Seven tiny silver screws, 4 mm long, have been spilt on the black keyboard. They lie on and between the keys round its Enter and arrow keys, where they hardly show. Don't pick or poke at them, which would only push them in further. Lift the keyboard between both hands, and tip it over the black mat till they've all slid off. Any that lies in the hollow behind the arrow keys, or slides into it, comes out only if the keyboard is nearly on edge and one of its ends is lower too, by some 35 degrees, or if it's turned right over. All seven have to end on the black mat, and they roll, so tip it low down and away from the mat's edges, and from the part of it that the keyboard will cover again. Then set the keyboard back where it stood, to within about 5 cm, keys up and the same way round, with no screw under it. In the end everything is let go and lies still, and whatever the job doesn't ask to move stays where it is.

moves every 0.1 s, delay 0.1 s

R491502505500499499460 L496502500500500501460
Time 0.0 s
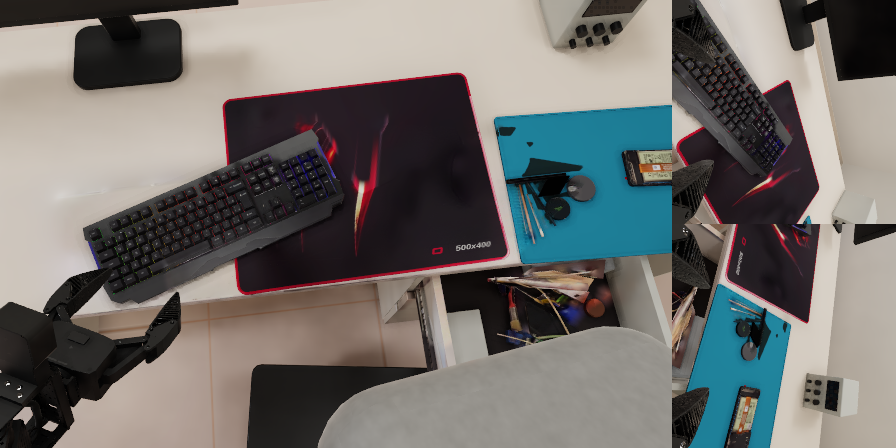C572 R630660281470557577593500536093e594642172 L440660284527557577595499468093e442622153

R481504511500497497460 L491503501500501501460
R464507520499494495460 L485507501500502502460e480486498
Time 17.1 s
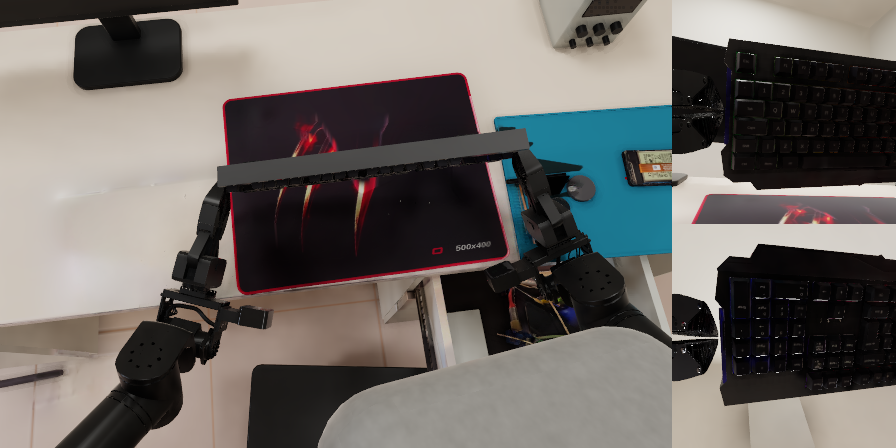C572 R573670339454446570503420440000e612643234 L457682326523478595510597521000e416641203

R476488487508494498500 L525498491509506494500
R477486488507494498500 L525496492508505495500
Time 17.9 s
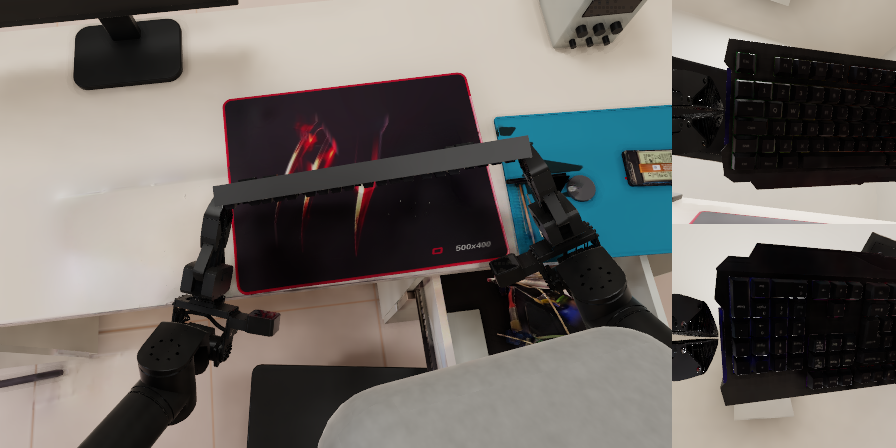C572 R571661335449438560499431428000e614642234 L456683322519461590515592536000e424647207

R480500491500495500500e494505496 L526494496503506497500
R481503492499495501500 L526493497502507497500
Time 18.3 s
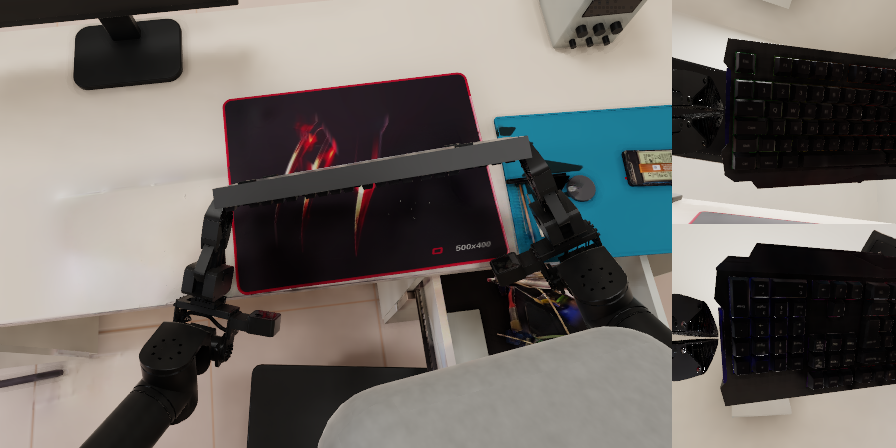C572 R571661335448438559499431427000e613643233 L456683322519461590516592537000e424647207

R480502492500495501500 L525492497502506498500
R479502492500495501500 L525492497502506498500
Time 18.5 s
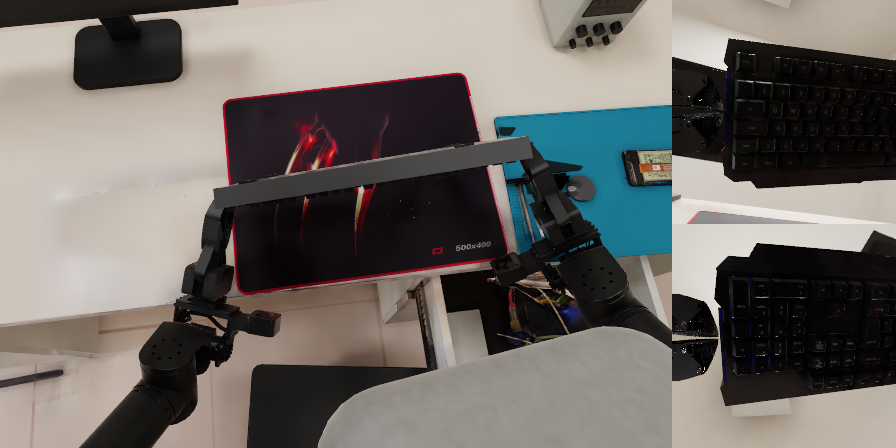C572 R571661335448438559499431427000e613643233 L456683322519461590516592537000e424647207

R479501492500495501500 L525492497502506498500
R479501492500495501500 L525492497502506498500
R479501492500495501500 L525492497502506498500
R479501492500495501500 L525492497502506498500
R479501492500495501500 L525492497502506498500
R479501492500495501500 L525492497502506498500
R479501492500495501500 L525492497502506498500
R478510497495496500500 L524500501497507497500
R477519501489497499500 L524509505492508496500
R477515501486497499500 L523502506489509496500
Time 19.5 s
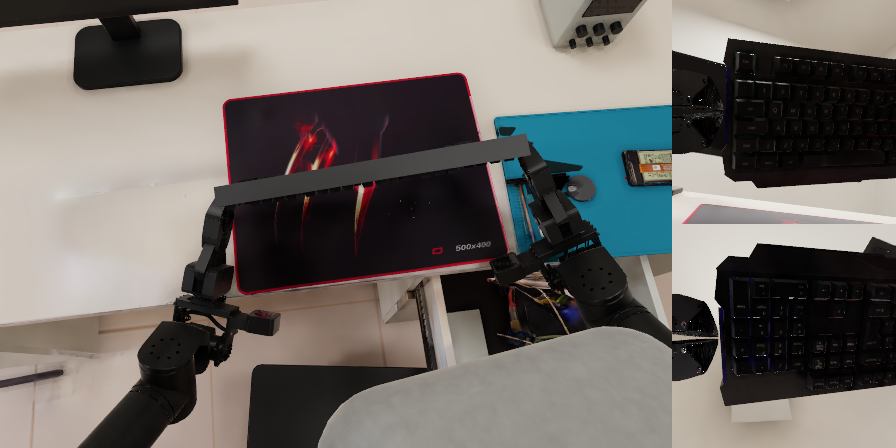C572 R571662336448440561498430429000e613643233 L456685323519463591516593534000e424647208

R478508500485497500500 L523493507488509496500
R476501500485497500500 L522484508488509496500
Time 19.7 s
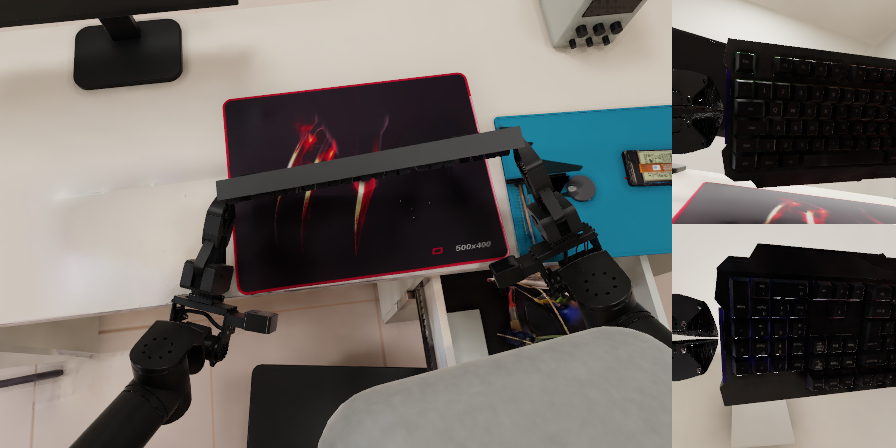C572 R570666339449449570495421439000e616642230 L456689325521475595518596521000e421645207

R476499501485497501500 L522481509488508496500
R477498502484497501500 L522479510487508496500
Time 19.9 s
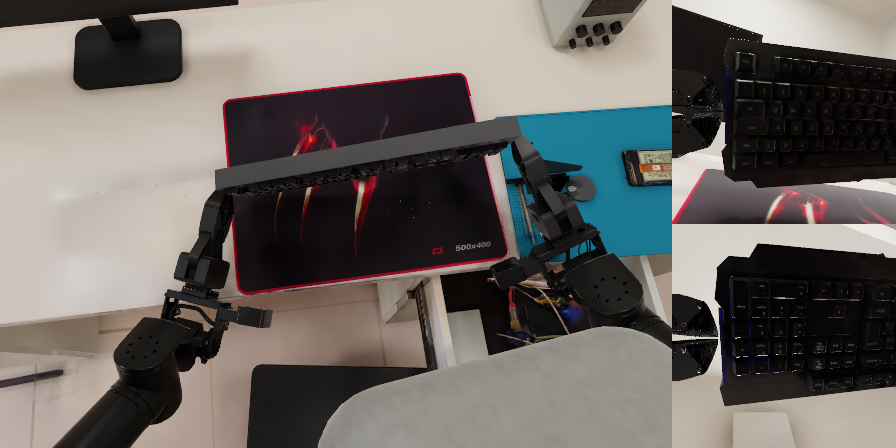C572 R570666342451458576493415448000e621640227 L456689328523486596519598510000e416641205

R477499503483497501500 L523480511486509496500
R476498504482497501500 L523479512486509496500
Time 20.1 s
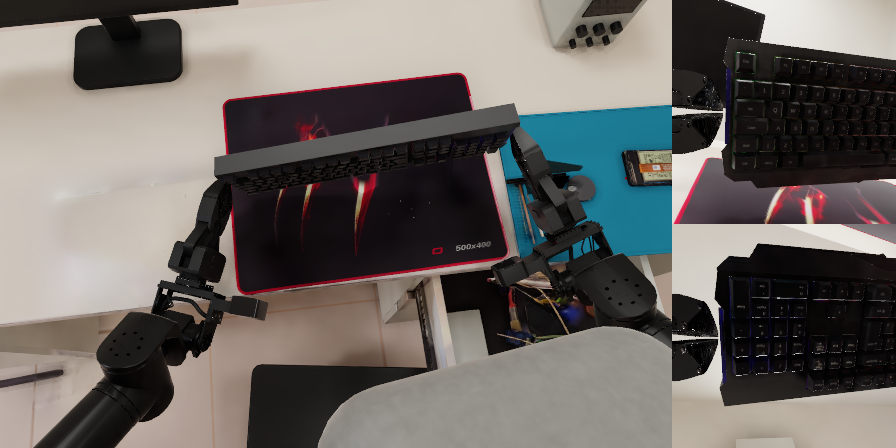C572 R570667344452465581492410457000e623638225 L456688330524495597520598500000e413639205

R476498505482497501500 L522479512485509496500
R473499504482497501500 L521480511485508496500
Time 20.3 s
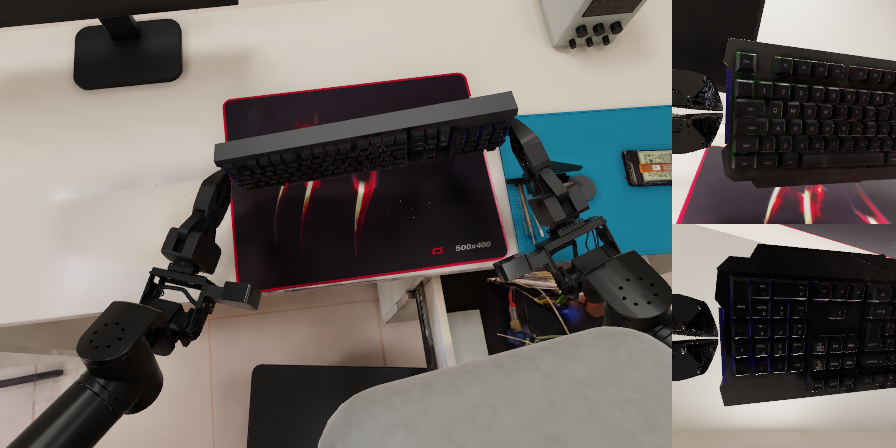C572 R570668348454480587490404473000e628634224 L455688334527511596520596483000e407634206

R471500504482496502500e505496498 L519481510484508496500
R466501503481495502500 L514483506484507496500
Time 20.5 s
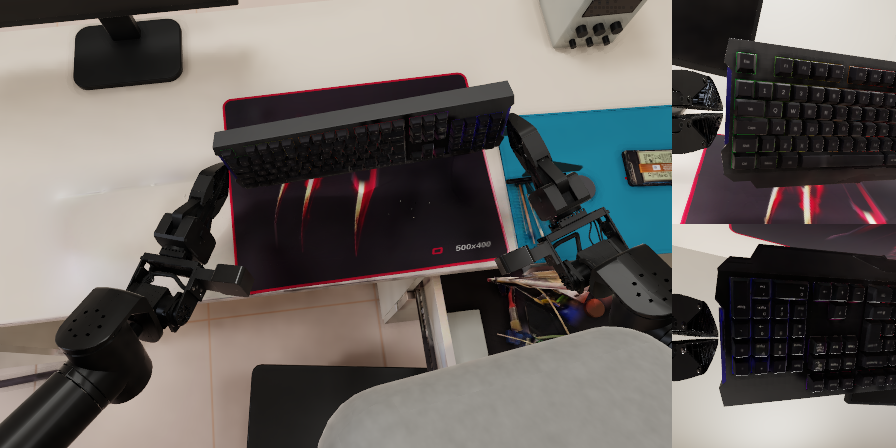C572 R570670351456493589489401487000e630632224 L455688336529525593521593469000e404630207

R461501501481495502500 L510481504485506496500
R454502499481494502500 L504485499484505496500
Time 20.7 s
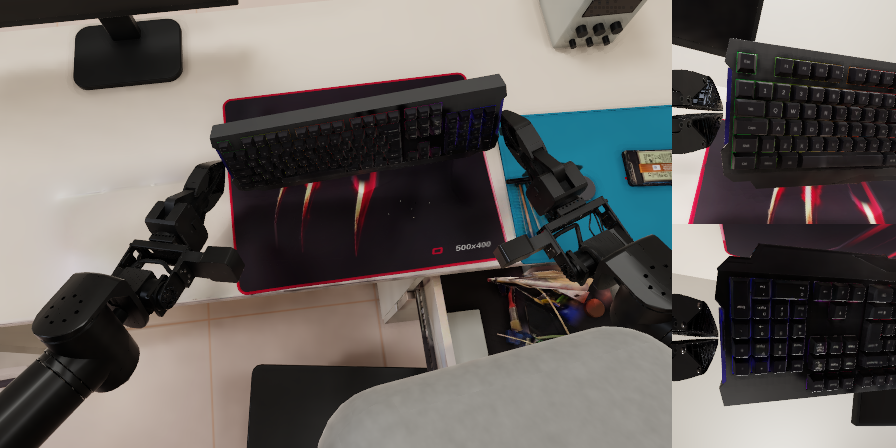C572 R568673353457507590489401502000e631631224 L452688337530537588521587456000e400626209

R451502499482493502500 L501488494483504495500
R445503497482492502500 L495492489483503495500
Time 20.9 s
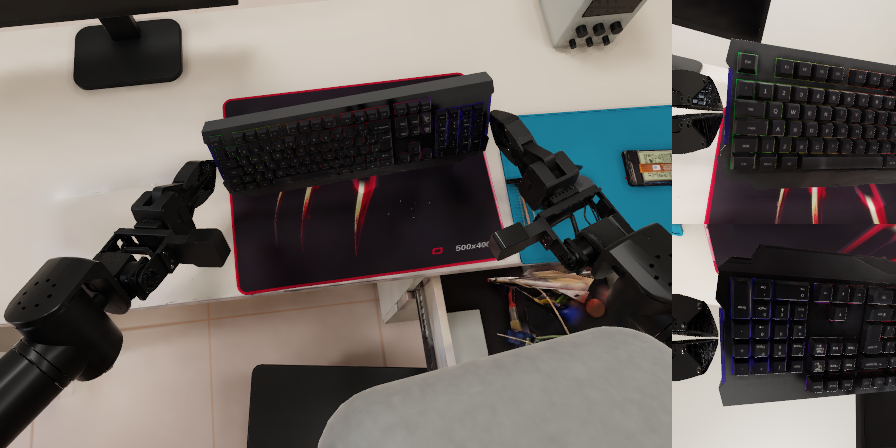C572 R564675355457520588488402517000e630631226 L449689336530549582522580444000e397621211

R439506494481492502500 L490495487483502496500
R434510490481491501500 L484497484483501496500
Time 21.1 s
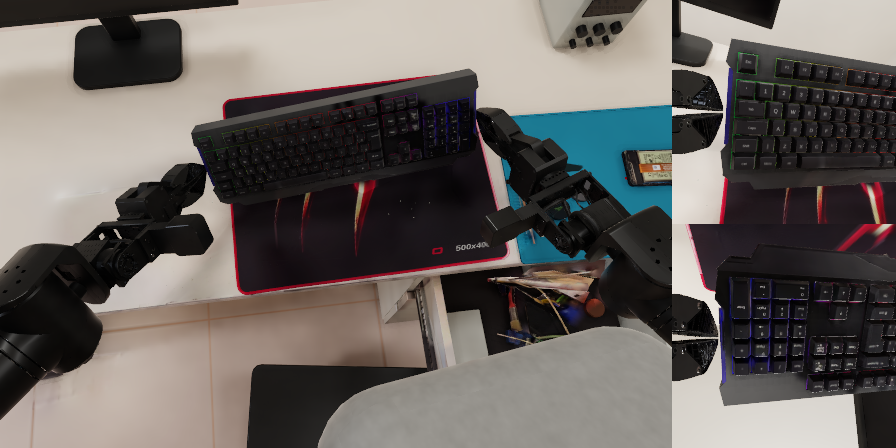C572 R558678357456533584487406530000e628632230 L444690334530560574524570433000e394616212

R433510489481491501500 L483497482483501496500
R430512487481490501500e467516525 L480499480483500495500
